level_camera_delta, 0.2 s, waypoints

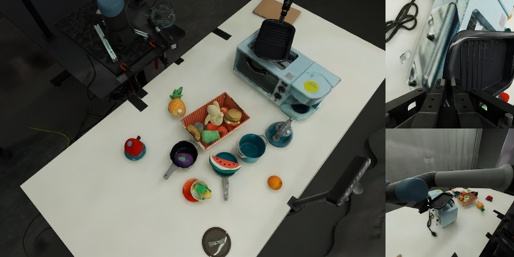R 416 796 974, -23 80 -56, -31 -60 -74, 5. Camera 1066, 0 89 45, 100 0 0

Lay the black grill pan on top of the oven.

R499523500500500500495
